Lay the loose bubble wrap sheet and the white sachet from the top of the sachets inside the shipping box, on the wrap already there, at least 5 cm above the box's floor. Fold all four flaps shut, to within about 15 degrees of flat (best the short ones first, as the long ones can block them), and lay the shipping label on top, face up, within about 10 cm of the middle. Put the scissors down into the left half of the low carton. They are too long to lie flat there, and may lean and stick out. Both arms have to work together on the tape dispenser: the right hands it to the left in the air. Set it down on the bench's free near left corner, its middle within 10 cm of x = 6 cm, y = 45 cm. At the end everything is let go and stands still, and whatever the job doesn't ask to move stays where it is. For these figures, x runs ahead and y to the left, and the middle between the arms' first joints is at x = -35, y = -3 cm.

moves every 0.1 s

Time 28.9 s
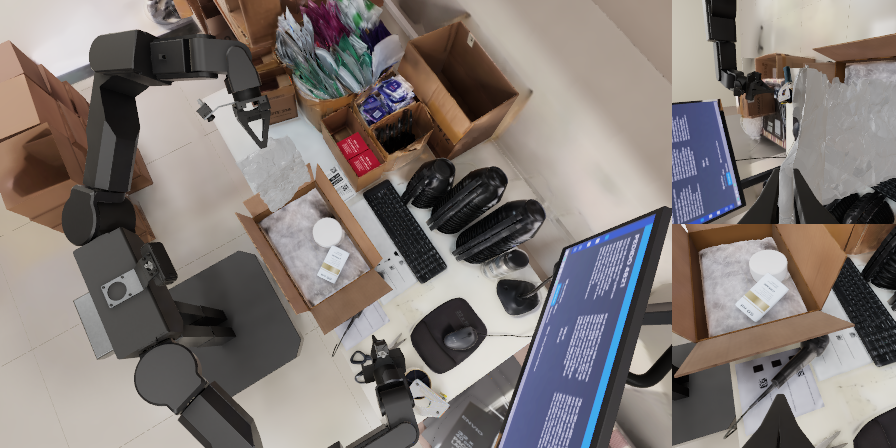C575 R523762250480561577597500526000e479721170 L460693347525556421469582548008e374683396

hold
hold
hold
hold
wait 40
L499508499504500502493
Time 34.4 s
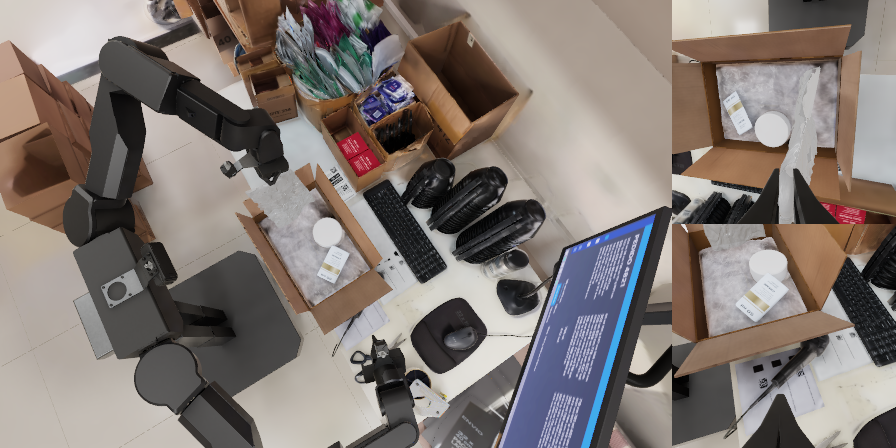C575 R523762250480561577597500526000e479721170 L459729341497595469450525583008e391669381

L501541495502500505493e519511499
L507535484501501504493
L513531475500501503493
L518529470
L522527469
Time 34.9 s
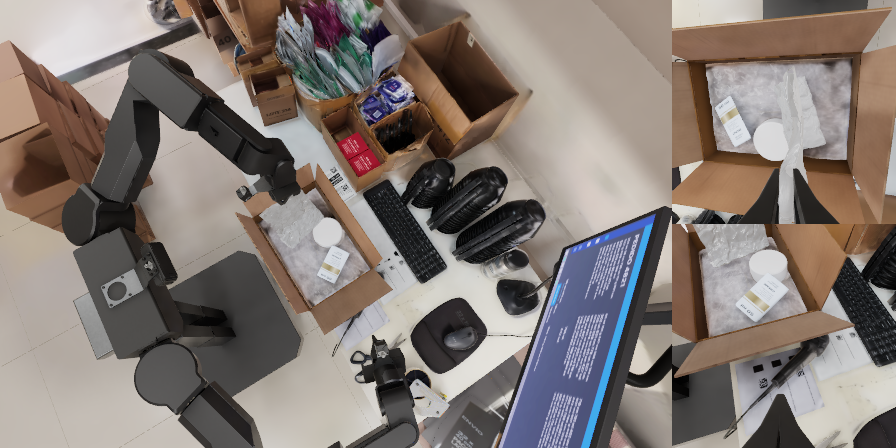C575 R523762250480561577597500526000e479721170 L465745331495596473449521584008e406675377

L527530469
L529533467498499502493
L530534465498499502493e542521475
L529535465498499502493e540522473
L528536469499499501493
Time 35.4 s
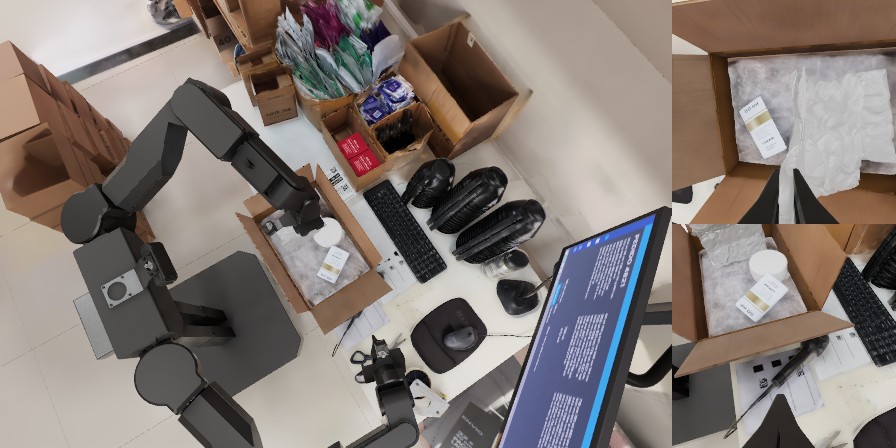C575 R523762250480561577597500526000e479721170 L479759314495596472450522584008e425684366

L526540469497498501493
L523540468496498501493
L521539467496498501493
L518537471496498501493
L516538475497499501493e520529479
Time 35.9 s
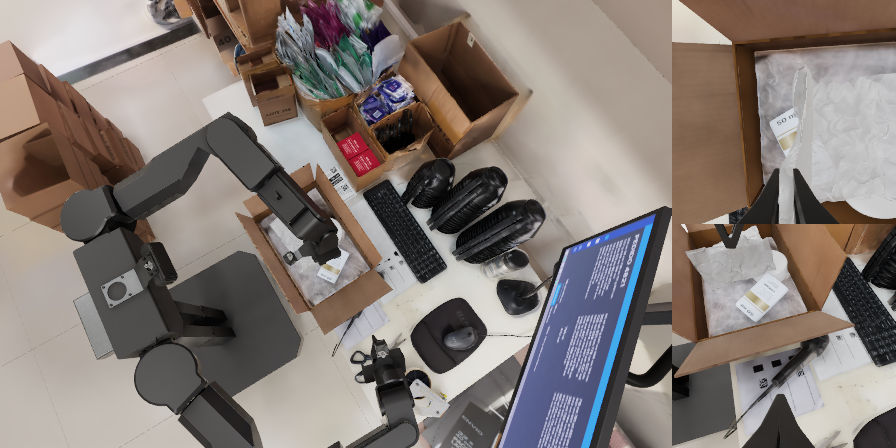C575 R523762250480561577597500526000e479721170 L488775300496595469450525583008e438697356

L514537481497498500493e517527483
L512537486
L506530491498498502493
L505523495
L504513500
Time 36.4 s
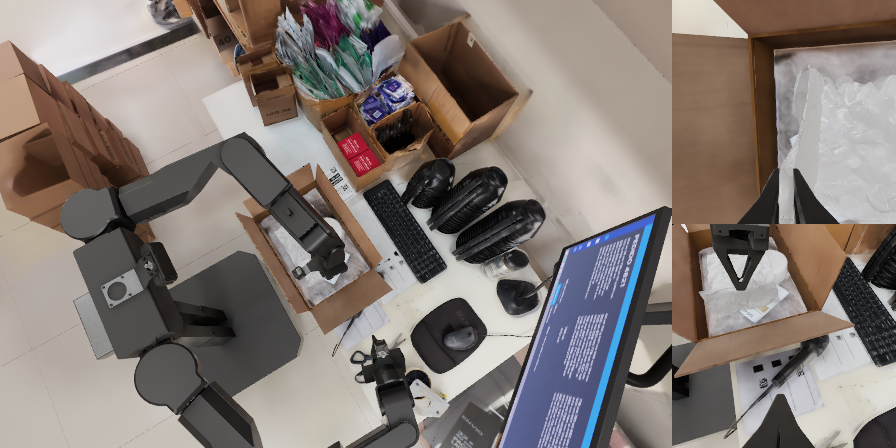C575 R523762250480561577597500526000e479721170 L493787291497593465450529581008e443707349

L502509503
L501508505
L500508505
L500508505
L500507504
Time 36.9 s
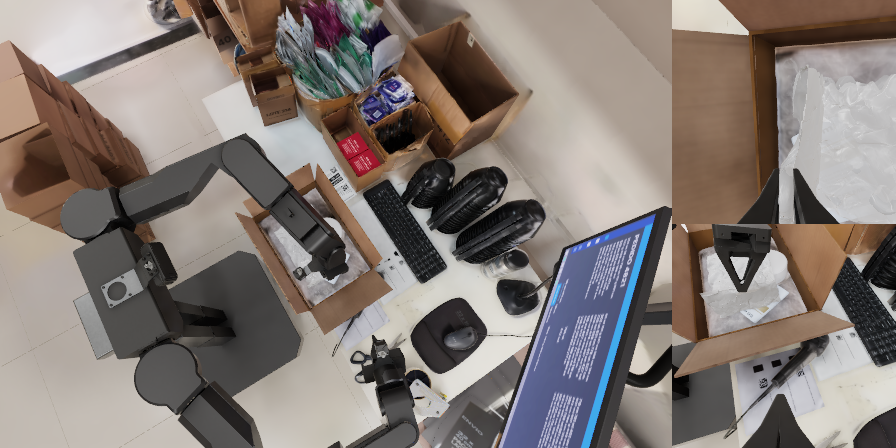C575 R523762250480561577597500526000e479721170 L494788291497594465449529581008e444707348

L500506504
L500504503
L500503502
L500502502
hold
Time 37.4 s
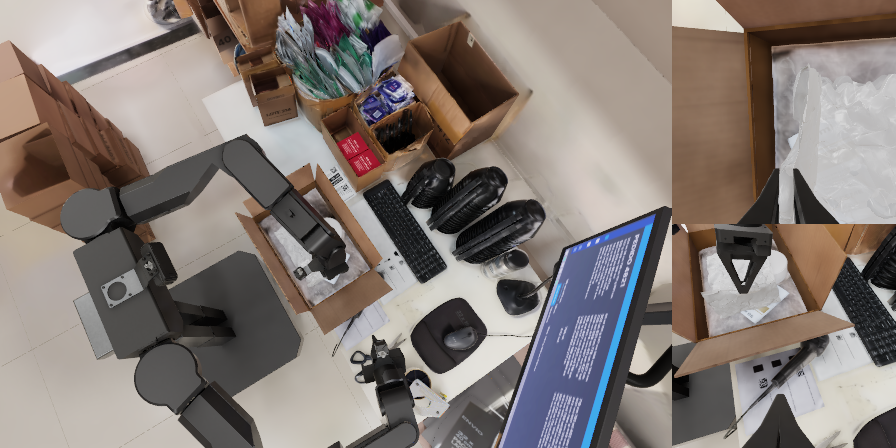C575 R523762250480561577597500526000e479721170 L494789291496594465449528581008e444708348

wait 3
L500500500500500500523
L500500500500500500523
L500500500500500500518
hold
hold
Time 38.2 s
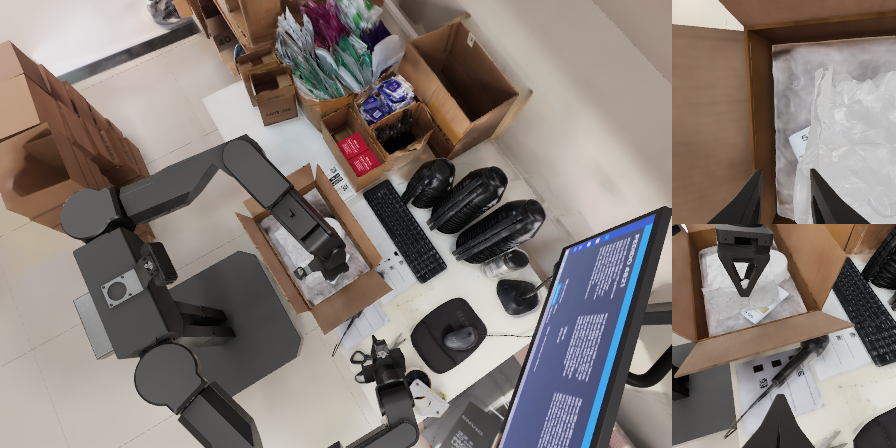C575 R523762250480561577597500526000e479721170 L494789291497594465449529581029e444708348

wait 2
L499494499
L499488499
L499471499
L501456499
L496446507496494499500
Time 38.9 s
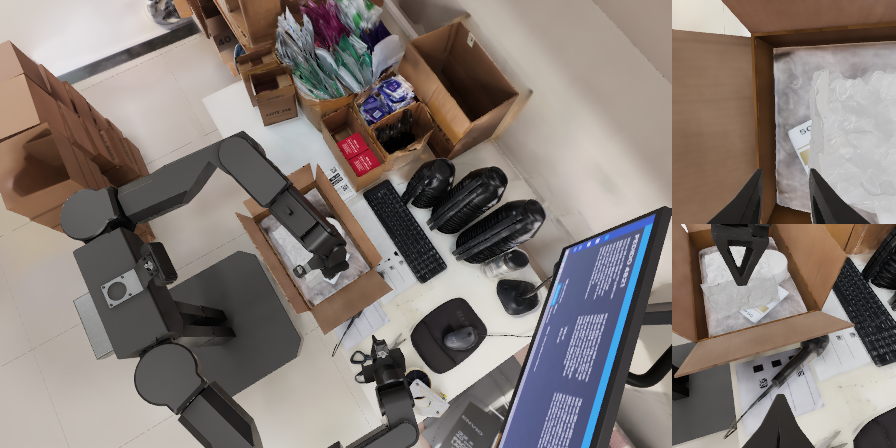C575 R523762250480561577597500526000e479721170 L493784292495594466448526581029e443704348

L489447518494487501500
L481454535491480504500
L477457541489476505500
L475465543488476504471
L474475544489475505471e453489550
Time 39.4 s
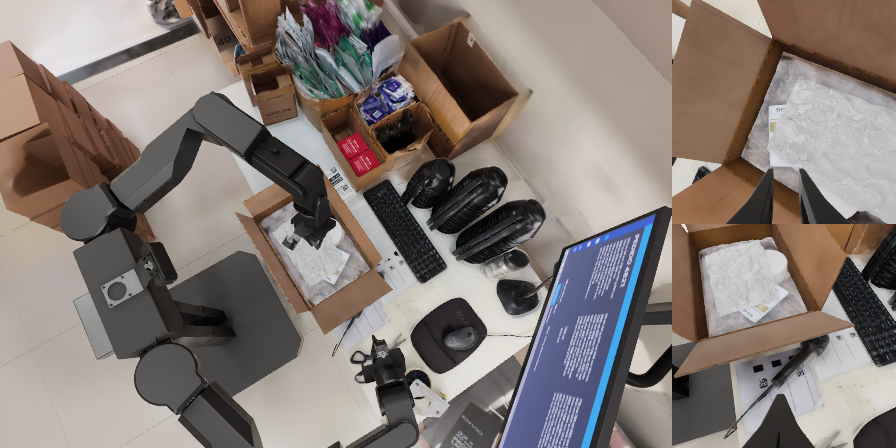C575 R523762250480561577597500526000e479721170 L484763310504586450417531546008e426700374

L471489544490475506484e451488543
L470496549494476506500
L469493547491476506500
L469495546491475506500
L469495545491475505500
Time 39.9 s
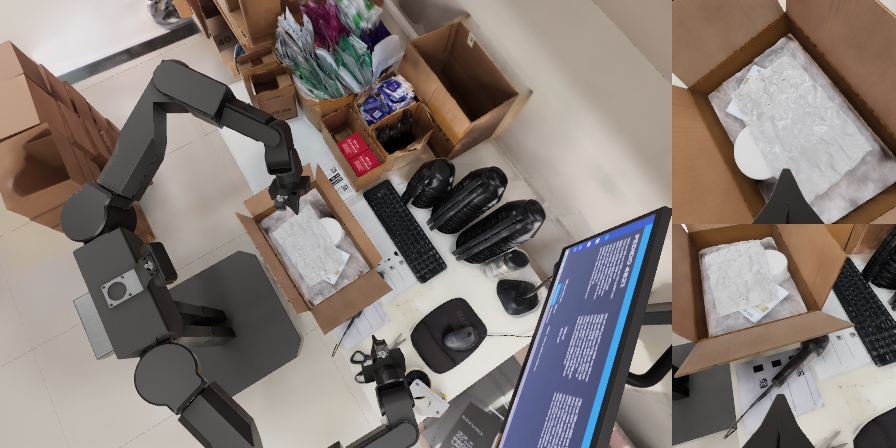C575 R523762250480561577597500526000e479721170 L471763334519579441402522497000e401698393

L468495544491475506500
L468494543490475506500
L470494543491475505500
L471493541491476505500
L472493538491477505500
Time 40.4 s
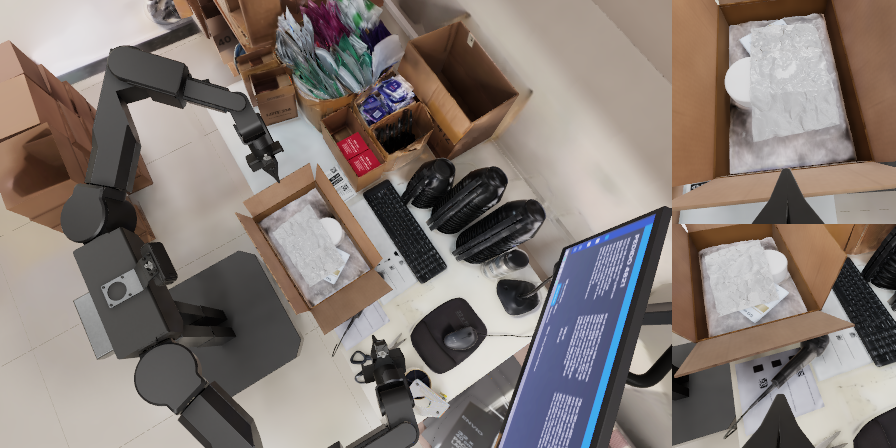C575 R523762250480561577597500526000e479721170 L458764355535573442411506454000e376699402

L481492526493484503500e458510508
L487492516496490501500e470511505
L497491502496496498500
L499493496
L500492494
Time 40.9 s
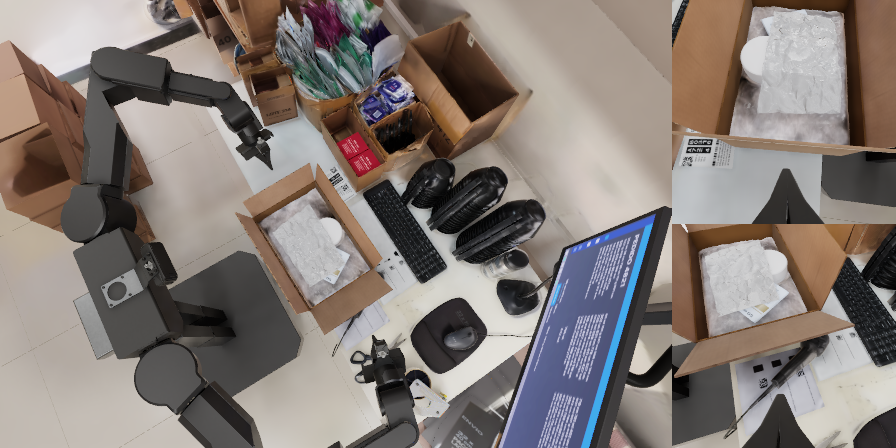C575 R523762250480561577597500526000e479721170 L453764365543572445421500439000e364702405

L500493495
L500493495
L500493495
L500495497
L500496498
L501497500
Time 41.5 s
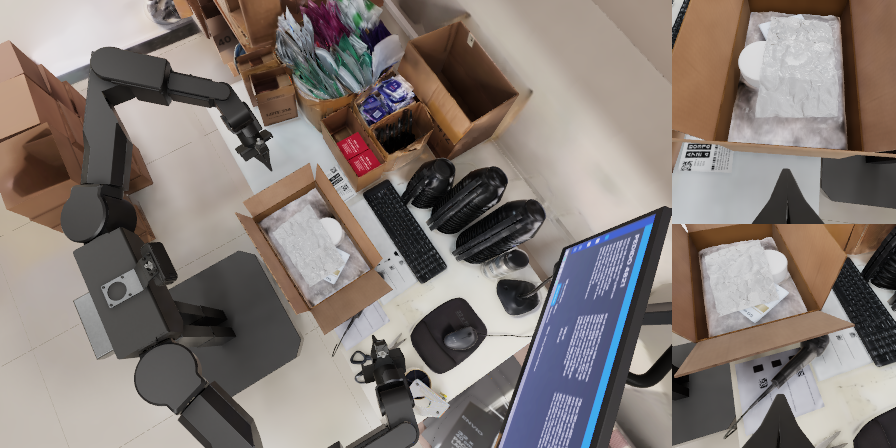C575 R523762250480561577597500526000e479721170 L453763363543571444420500439000e364702405

L500497500
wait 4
R501509505 L499505502
R501517509 L497510504
R499536517 L494524508
R499549526 L491538511500498502500
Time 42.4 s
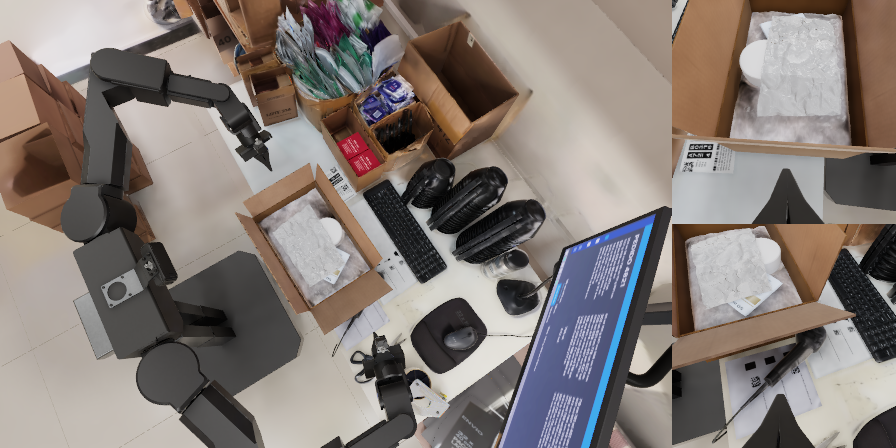C575 R525772253482562576597499524000e481725171 L452767364544570443420501440000e363704405

R497553519 L495544506500498502500
R499550507 L500544501
R501537503 L508528488
R499528507 L514513478
R489509521 L521501466e528506499
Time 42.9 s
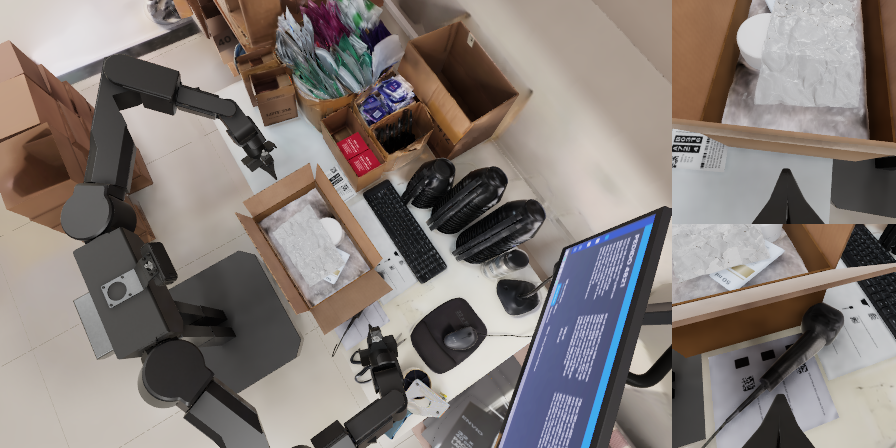C575 R523791257481562576597500525000e483735176 L454779364546570446423501436000e367710406

R479497533 L520500459500504501500e530506498
R472482535502496500500 L520507459499503501500
R474475532501496500500 L519512460499503501500
R478470532501497499500 L516521462499503502500
R478469533502497498500 L514526465499503501500
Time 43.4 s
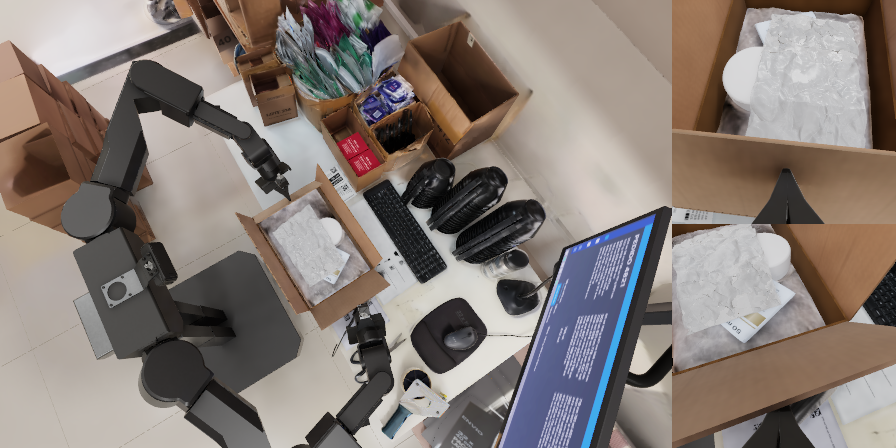C575 R514784273482562577597501523000e485735177 L465783346546570445423501437000e382714404

R474479536501497499500 L511533471
R471485540501497499500 L509538476
R468494541502496500500 L506535485
R468499540502496500500 L505531492
R471510536501497500500 L504523500
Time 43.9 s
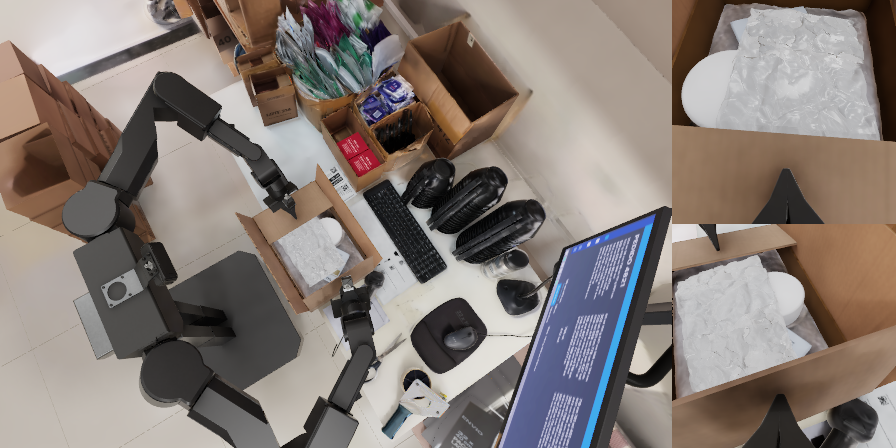C575 R504780290483561577597499523000e488737183 L468795337544569443421500439000e392722402

R472517534501496500500 L502518501
R475530527499497501500 L502512501
R478537523 L501510501
R484535514 L501509501
R489531508 L501509501
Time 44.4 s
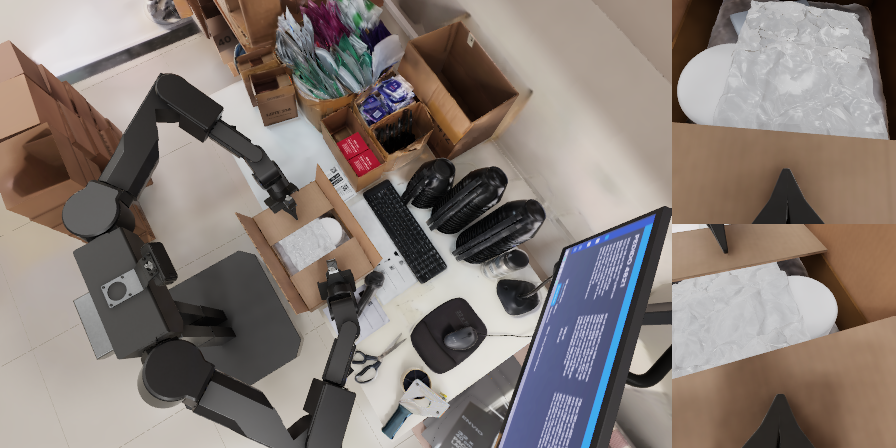C575 R495793302480561577597499526000e491745192 L469796337544569443421500439000e393723401

R496521503 L501509501
R500516501 L501509501
R502509501 L500507500
R502507500 L500503500
R501505500 L500502500
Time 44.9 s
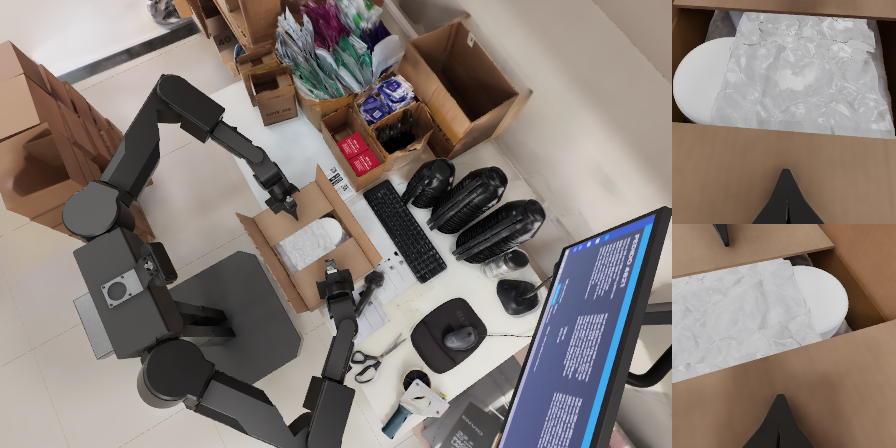C575 R494797302480561577597499526000e491748193 L469798337544570444421500439000e394724401

R501505500
R501505500
R501505500
R501504500
R500502500
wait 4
R500495500 L500495500
R500491500 L500490500
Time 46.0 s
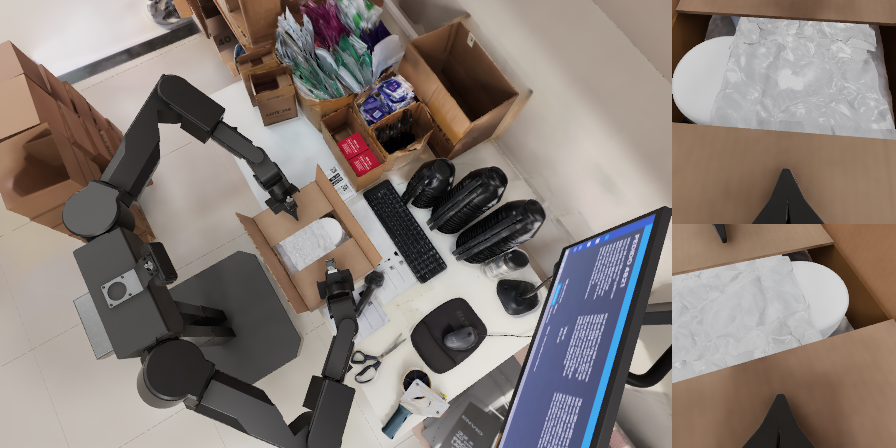C575 R495798302480561576597500525000e491747192 L469798337544570444421500439000e393723401

R501480490 L498480511500502500500
R503470479 L496471523500504500500
R507467456501498498500 L498466552500505498500
R512467441500498497500 L498469575501505498500
R514471434499500497500 L502476586503503497500
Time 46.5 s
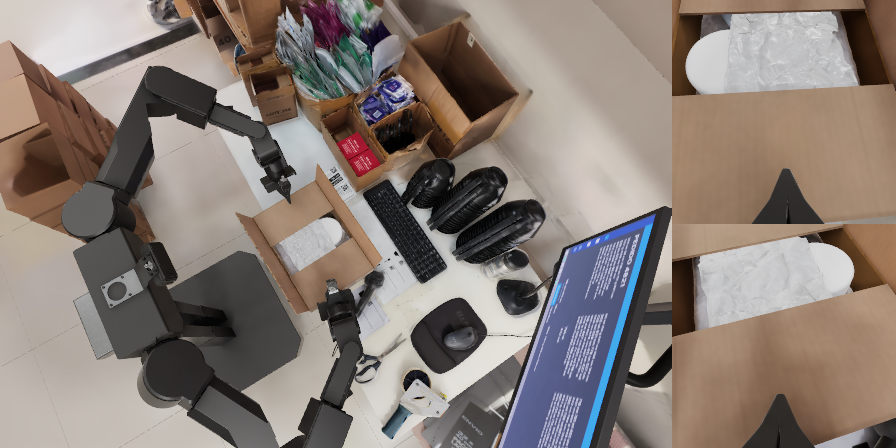C575 R495791283476564573596503529000e486738180 L463790352531570436411497454000e390717402

R511471437500499497500 L505475581502504497500
R493475450 L523478565
R479480460502501497500 L545478554502496496500
R458485467 L555480539502498496500
R448492468 L557481534500498497500
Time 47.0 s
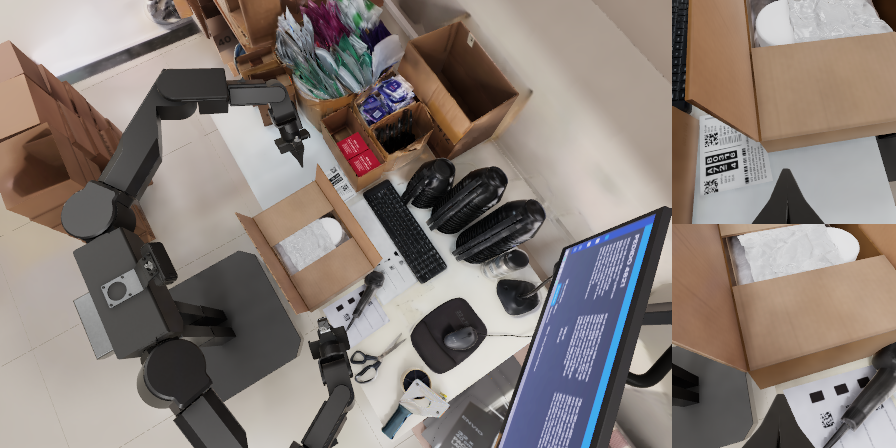C575 R488784260479563574596499527000e472725162 L475784377527572436408499460000e399715398

R446492472 L551486528499496498500
R447492474 L548488517498494497500
R455495495 L536491494499496498500
R462496516 L530491472498497498500
R466494535502496502500 L515494467
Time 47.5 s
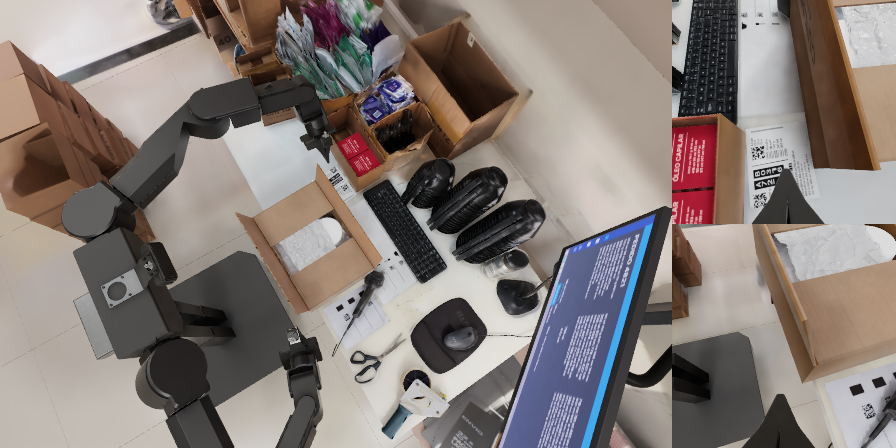C575 R471783257481565574596498526000e463718156 L494781377532571438411500454000e417718388

R466494539502496502500 L508494465e498491501
R484490535502497501500 L485494467e479483513
R498485529502496502500 L467490473501503500500
R522484527502498499500 L456486478499503499500
R538484527503500497500 L455493475499503500500
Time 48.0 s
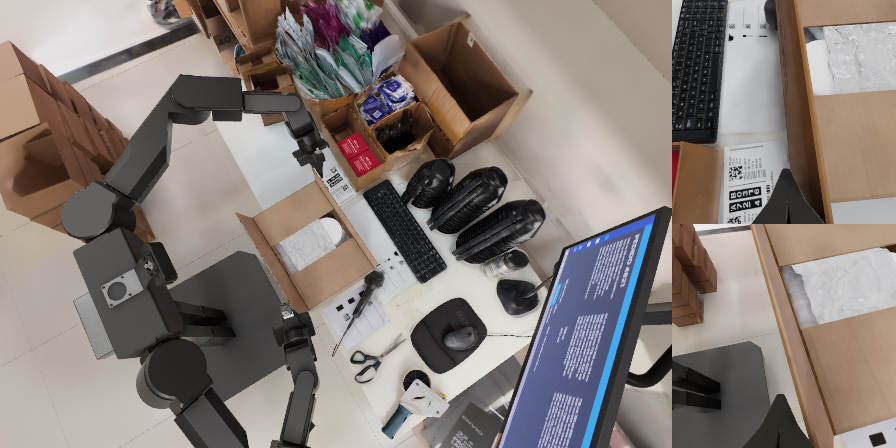C575 R466781270474565572595503531000e473727163 L488781366534571439412501452000e408714393

R544492526503502497500 L459505467498505500500
R544498525502502498500 L461510466497505499500
R540508523 L468519473498503499500
R539513523501502498500 L469528479498503501500
R533521518501502498500 L478527484498502501500
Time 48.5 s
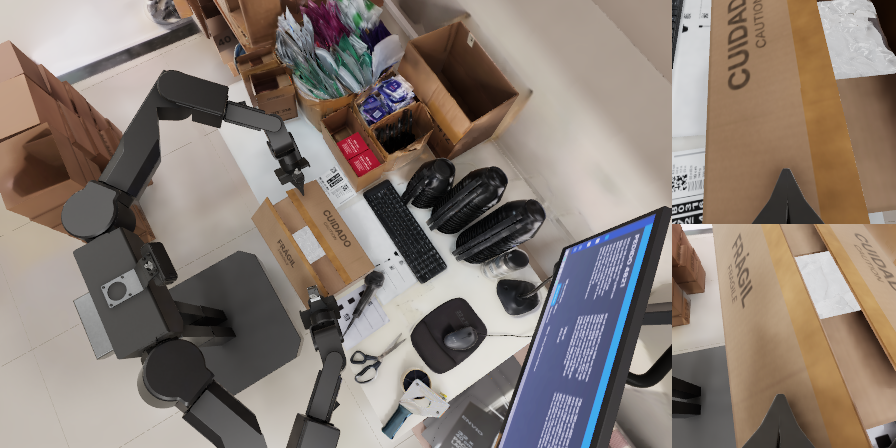C575 R483785281475564573595501531000e482735174 L474791355532572438411501455000e397717400

R528526515 L486521489
R520527508 L492511495
R512527504 L493506498
R506518501 L494502497
R503510500 L494500497
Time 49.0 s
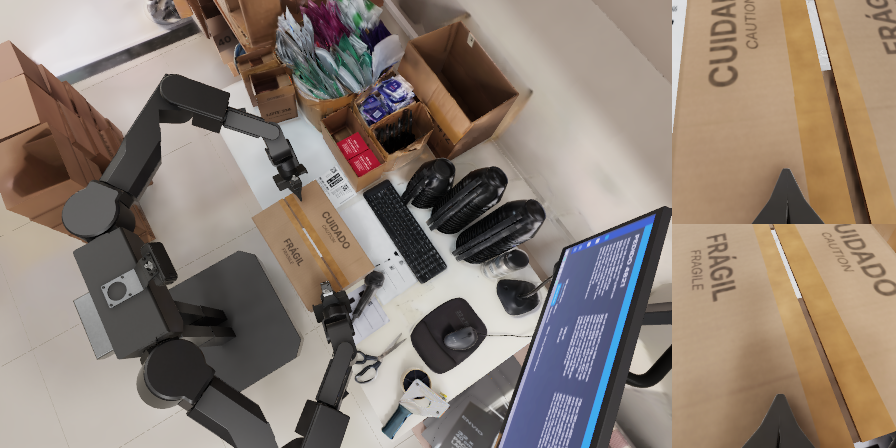C575 R492797286477563574595499530000e486741181 L471798353532571437411501455000e396722400

R502503500 L494499498
L494499498
L495499498
L495499498
L496499498
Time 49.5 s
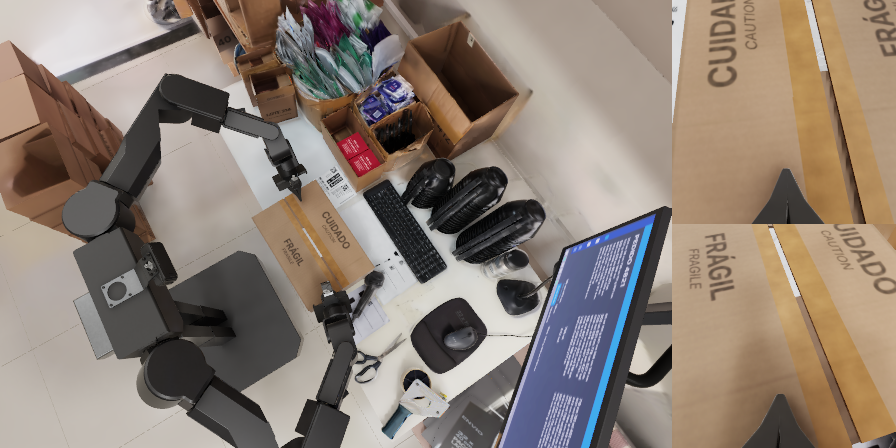C575 R492797286477563574595499530000e486741181 L471798353532571437411501455000e396722400

L496500499
L498500499
hold
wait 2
R501494500 L500494500
R500488500 L500488500
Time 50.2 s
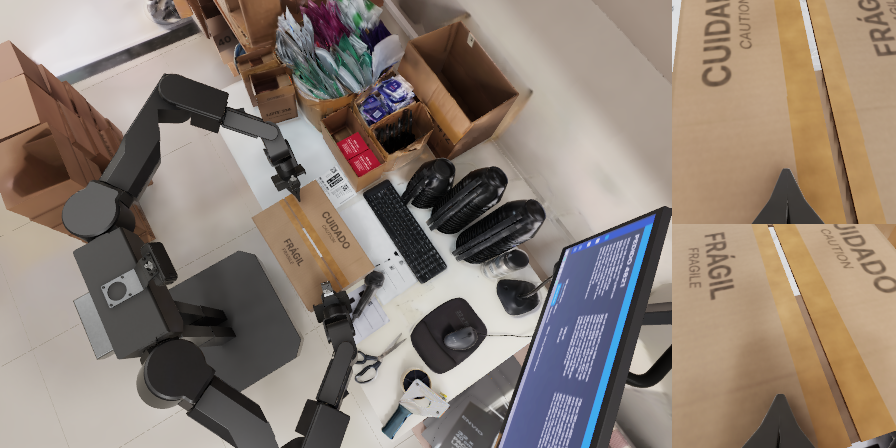C575 R492797286477564574596500530000e486741181 L470798352531571437410500455000e395722400

R502475497499503500540 L504479510500498499500
R504464495499504500540 L510473520502495498500
R512467483495511501540 L524476545505488497500
R519480473490519503540 L532485562506484497500
R520489465487522503528 L535493574507481497500
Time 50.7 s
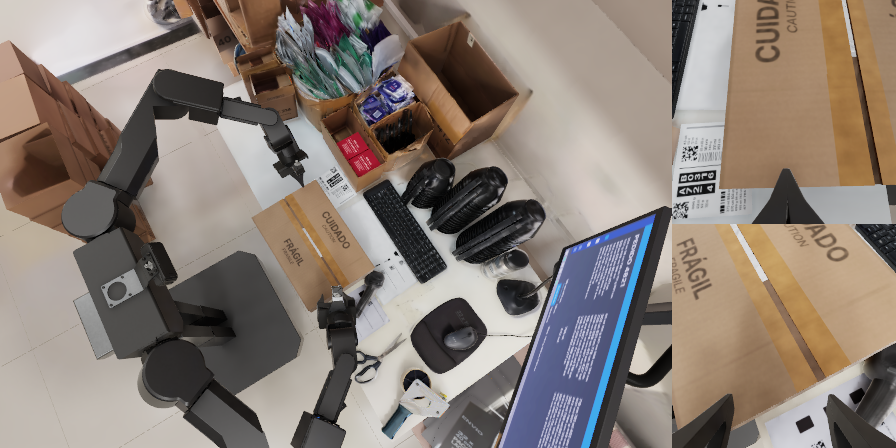C575 R497790279487571569599509511057e483735175 L473793363536573442415501447000e393718401

R518491464487522504513 L536492574507481497500
R516491465488522504500 L534495564506483497500
R518492465488522504500 L535499553506485497500
R517493465487522505500 L530514528504491497500
R519494465487523505500 L524529510502495498500
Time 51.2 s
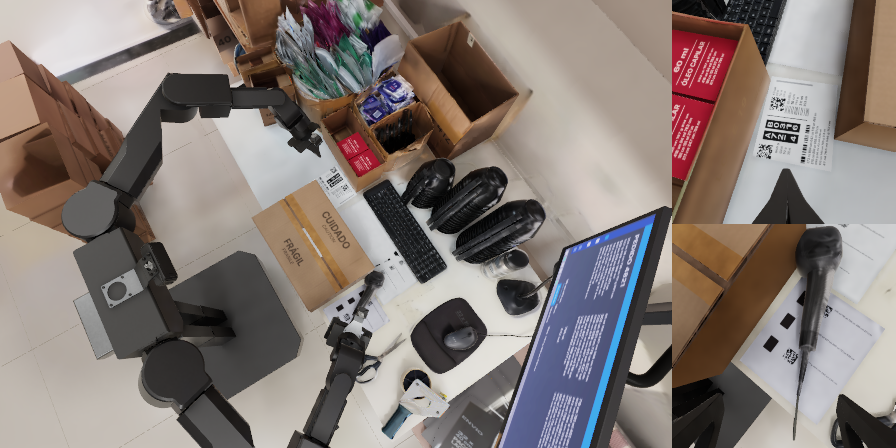C575 R510791257506588546590515459069e477727167 L486797389551575459431508428000e399721398

R519495465488522504500 L518540497
R521496463488522504500 L518537494
R521496463487523505500 L516523497
R525496462487525505500 L512514501
R526496463488524504500 L509503505
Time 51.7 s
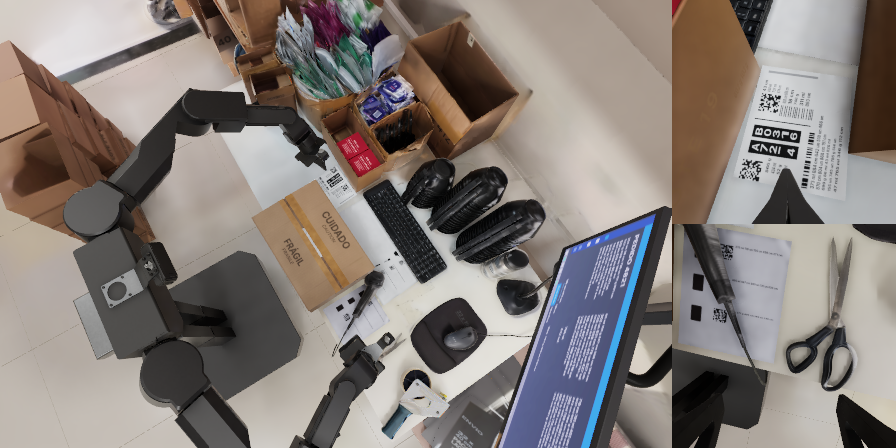C575 R518793239510597520566508426069e475725165 L490812385550576458431507428000e407730394

R524498465489522504500 L508498506
R519497476492516502500 L508496504
R515496488495510500500 L508496503
R508495498499504499500 L506496502
R504494502 L504496501
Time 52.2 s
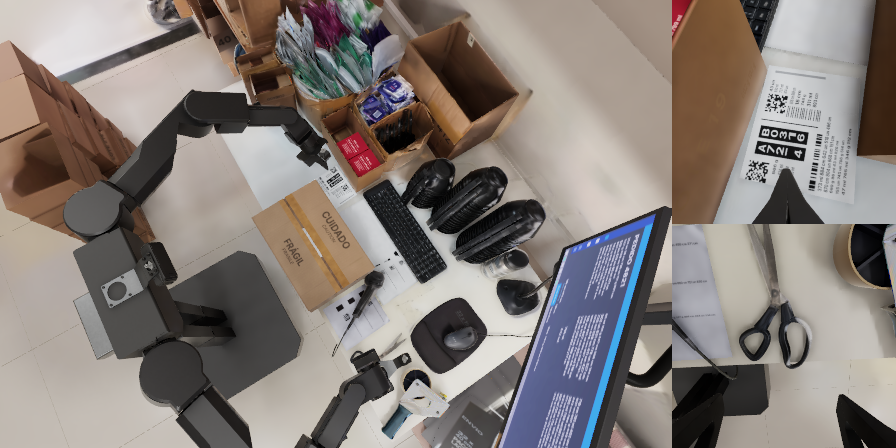C575 R525794227508600503545500411069e476725166 L492812386551576460431508428000e409730393

R502494502 L502497502
R502494502 L501498501
R502494502 L501498501
R502494502 L501498500
R502495502 L501498500
R500497502 L501498500
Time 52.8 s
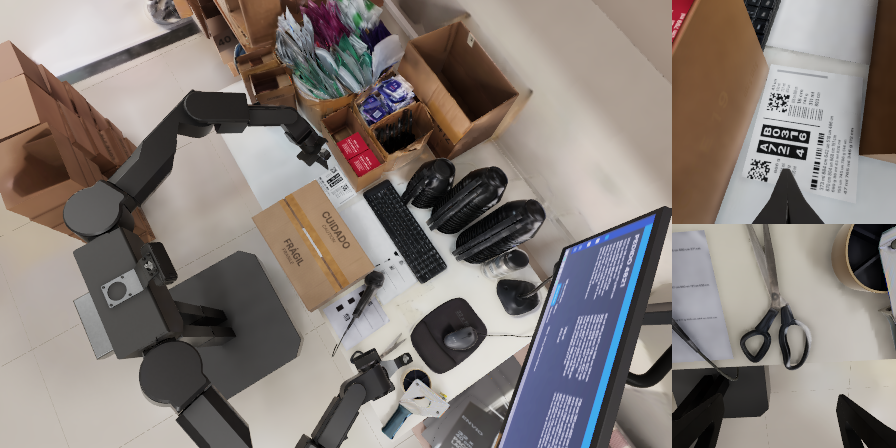C575 R526793227509600504545500411069e476725166 L492812387551576460432508427000e409730393

R500498501 L501498500
hold
hold
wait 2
L501505497
L502510495
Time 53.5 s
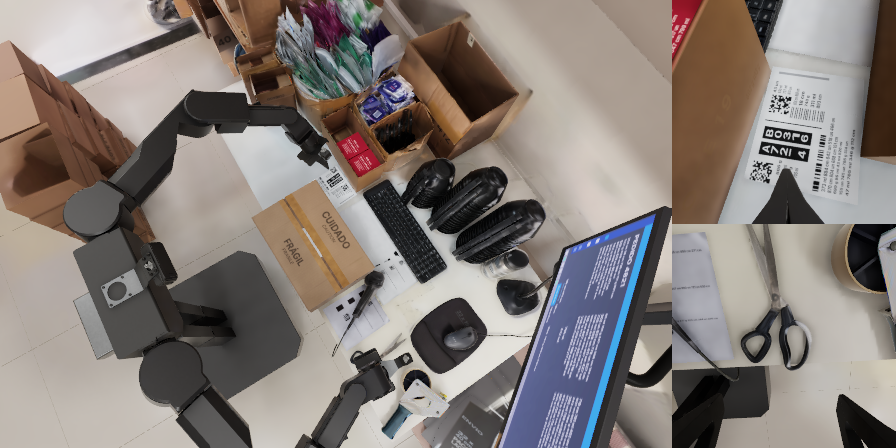C575 R526793227509600504545500411069e476725166 L493812386552576461432509427000e409731393

L504523488
L504535484
L499544482
L497541484
L497530495
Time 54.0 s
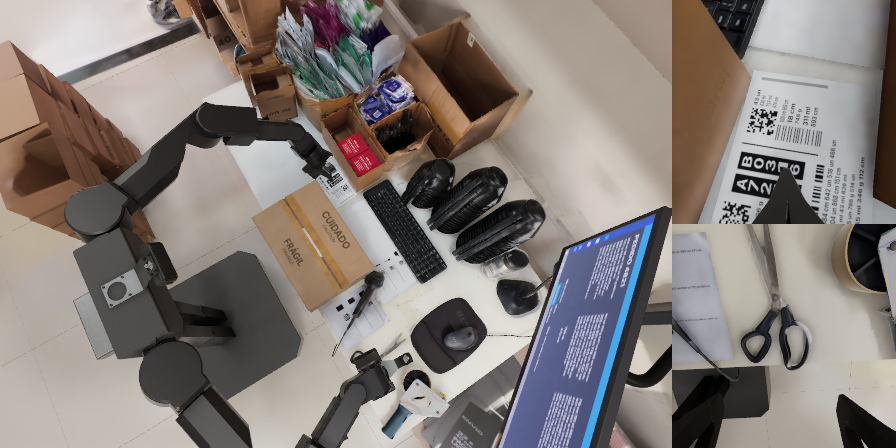C575 R526793227509600504545500411069e476725166 L496824379552575460431510428000e414738388

L496524500
L496518503
L495516501
L495512500
L494510499
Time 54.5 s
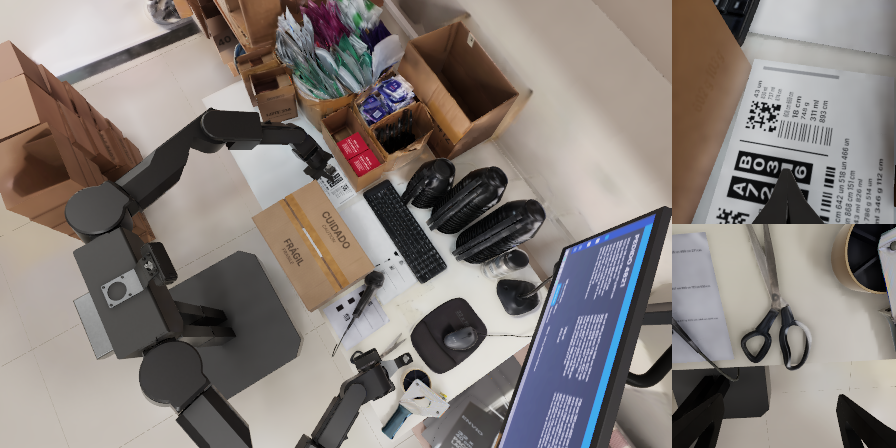C575 R526793227509600504545500411069e476725166 L496828380553575461432510427000e416741386

L492509502
L489509506
L483509516
L477509524
L473508534501497502500
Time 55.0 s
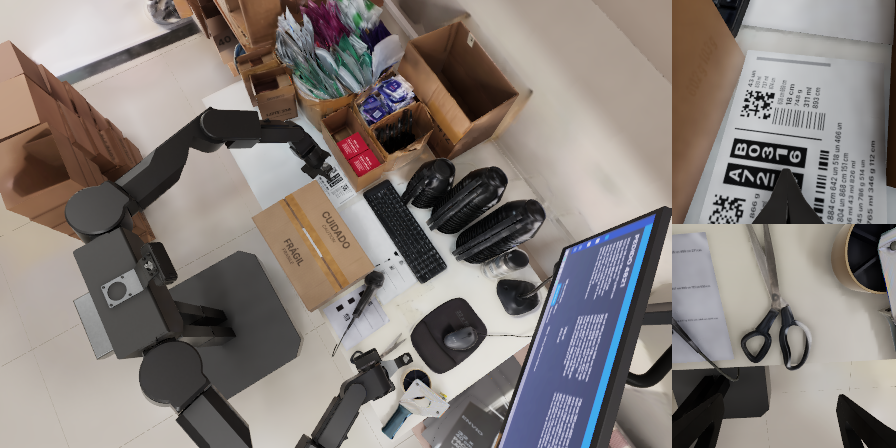C575 R526793227509600504545500411069e476725166 L493828383552575459430510429000e415741387

L471508539501497502500
L471507538501498502500
L473506536501497502500
L470506531501497502500
L466507528501498502500
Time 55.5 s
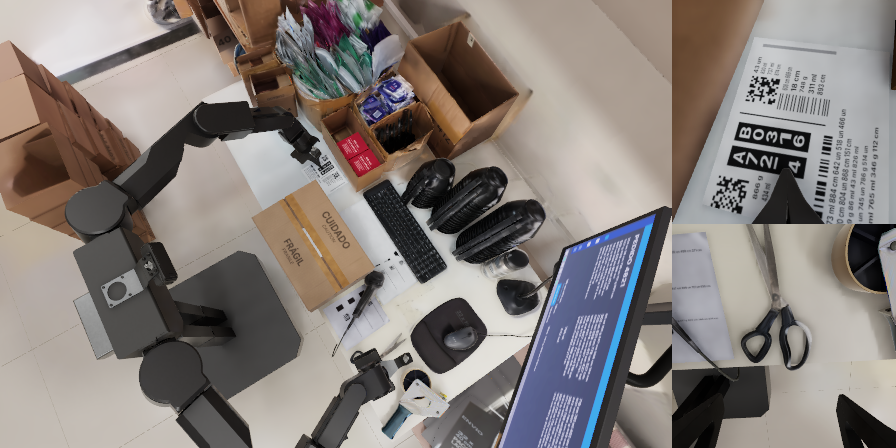C575 R526793227509600504545500411069e476725166 L483828397553575460432510428000e409740391

L460507512
L458507496e453496526
L453506478497501502500e447496526
L455507470496501501500
L454506464495502502500
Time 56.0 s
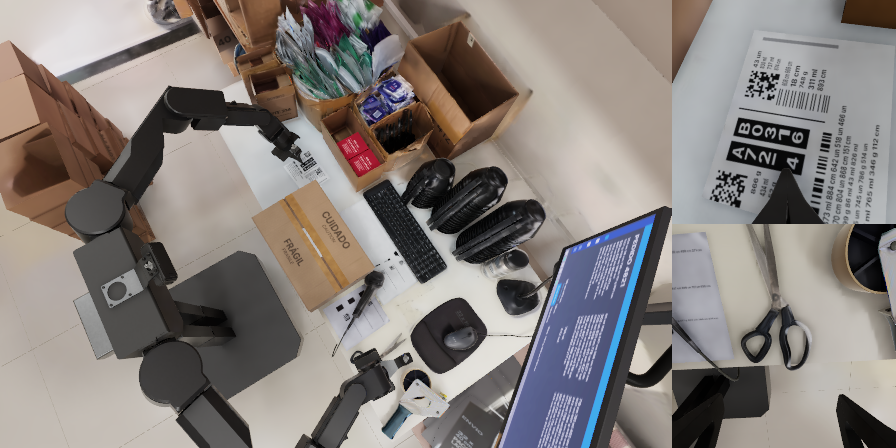C575 R526793227509600504545500411069e476725166 L468828399554577465433513427000e392736401

L455506464495502501500
L454506467495502501500
L453506469496501502500
L454506470497501502500
L452506469497502502500
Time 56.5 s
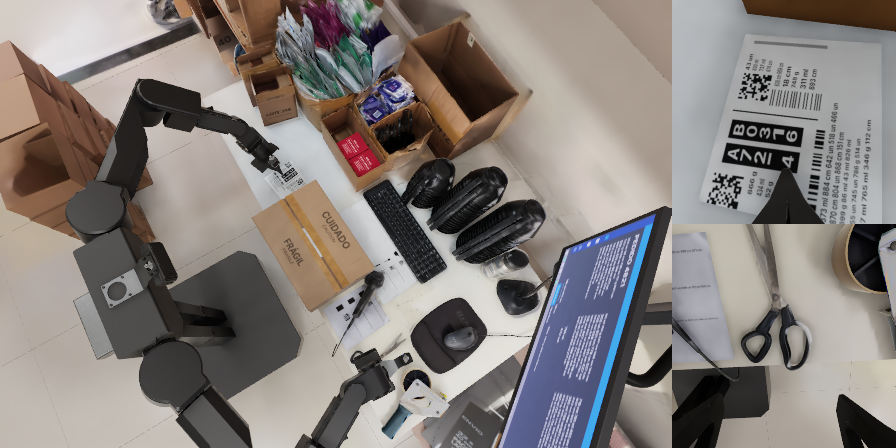C575 R526793227509600504545500411069e476725166 L449828387554576463433512427000e373734406

L453506471497501502500
L454506473497501502500
L463506478498501503500
L472506483498501503500
L483505488
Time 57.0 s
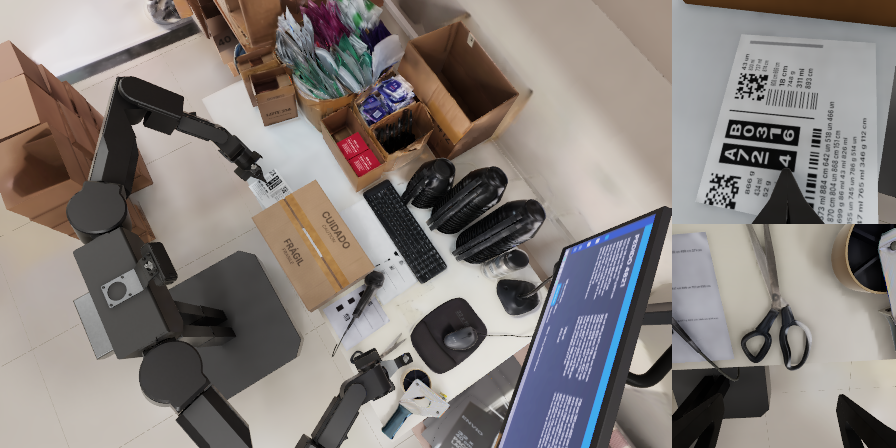C575 R526793227509600504545500411069e476725166 L437828380553576462432511427000e362733407

L486506492
L489506496
L489506496
L489506496
L489506496
L490505498
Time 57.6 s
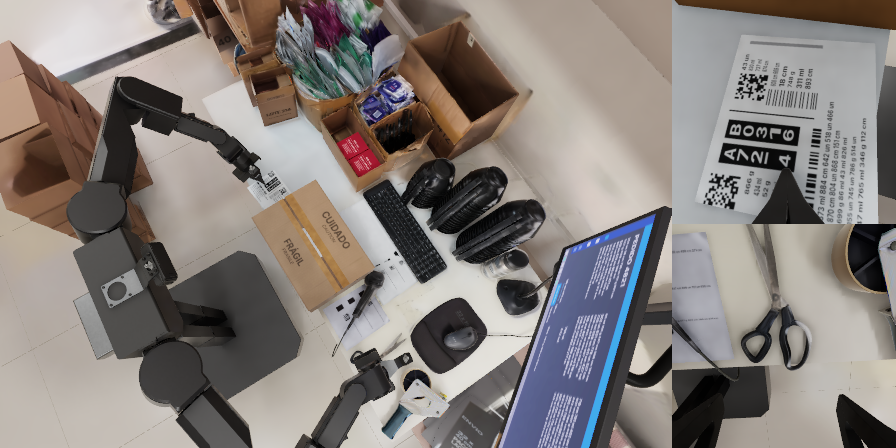C575 R526793227509600504545500411069e476725166 L436828379553575461432511427000e361733407

L492505498
L494505499
L495505499
L495505499
L495505499
L495505499
L495505500
L495505499
L495505499
L495505499
L495505499
L493505498
L491505497
L491505497
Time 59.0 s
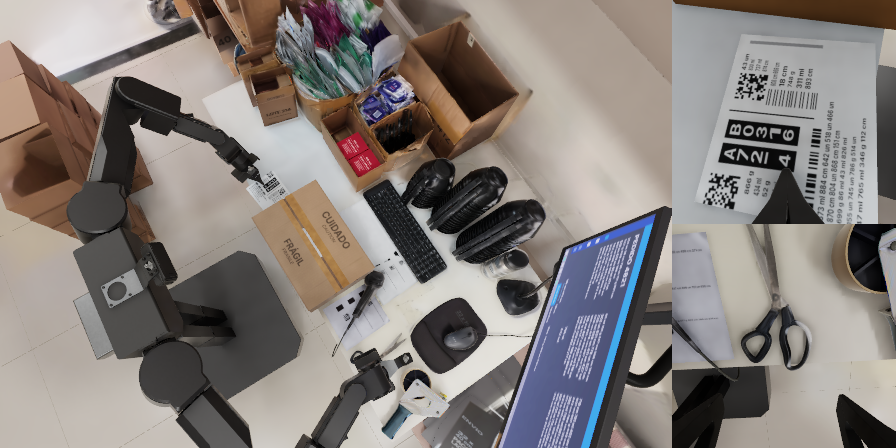C575 R526793227509600504545500411069e476725166 L435828379553575461432511427000e360733407

L493505498
L495502499
L495499499
L495491499
L497482500
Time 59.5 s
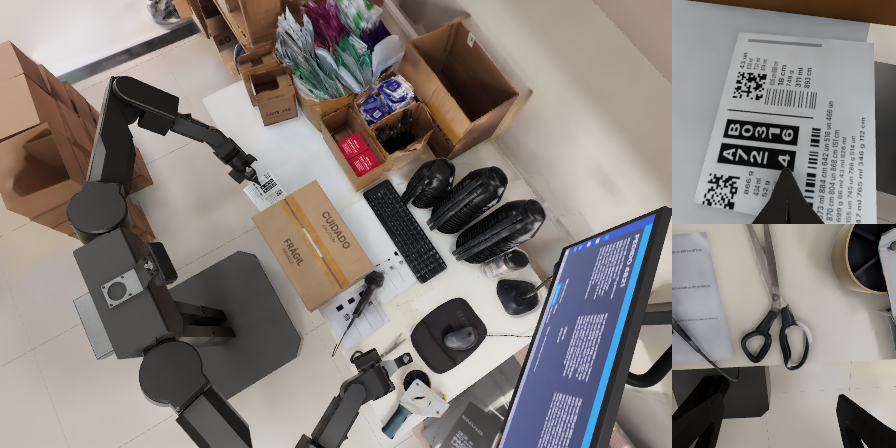C575 R526793227509600504545500411069e476725166 L432828378551577461431509428000e359733407

L501477500503499496530
L507473499506500490530
L504478490513502484523
L503482486517502479505
L494488474515503479500
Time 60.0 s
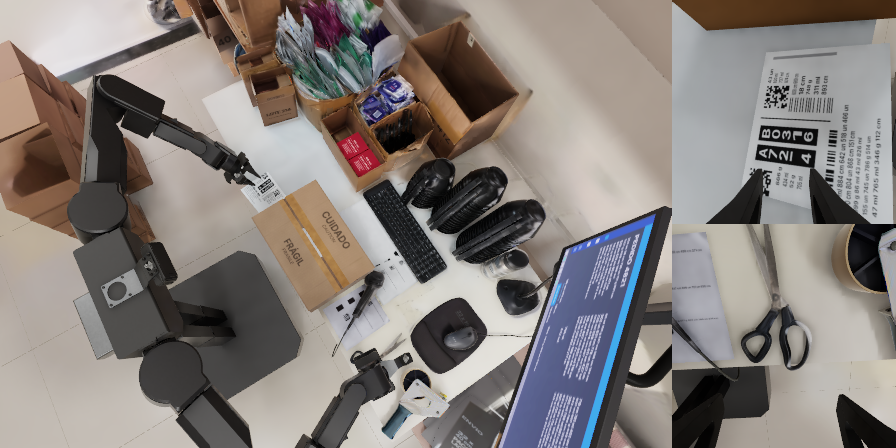C575 R526793227509600504545500411069e476725166 L431822378568571480437541434030e349731407

L491493472516503480500
L491494475516503481500
L491494477516503481500
L491496480517502481500
L492499480517502481500
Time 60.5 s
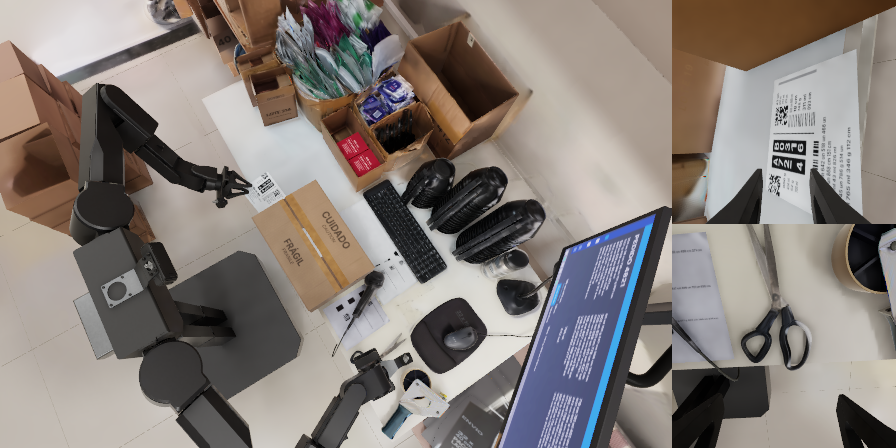C575 R526793227509600504545500411069e476725166 L425818369589545498458582460030e346741405

L494501479517502481500
L495504484518502481500e505537491
L495505490518501483500e502534490
L497503497518499483500
L503500498514500486500
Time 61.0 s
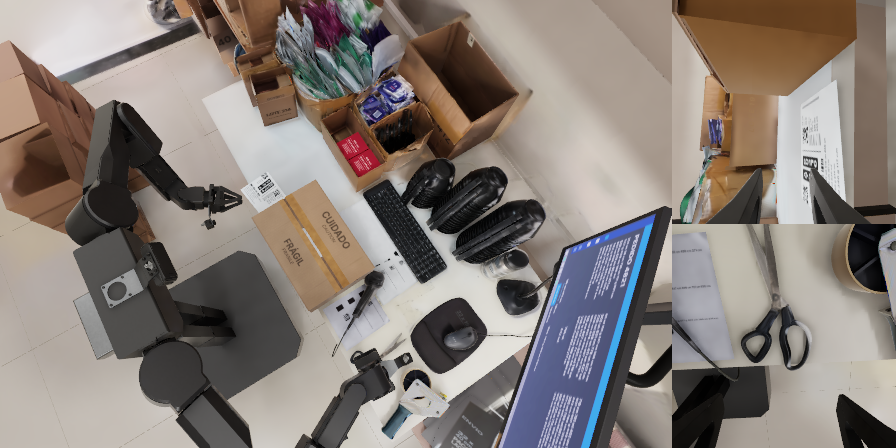C575 R526793227509600504545500411069e476725166 L420817360599514504487599490030e347756401

L505503500508499491500
L506500503505500495500
L507500504
L508497504
L508497504
L508497504
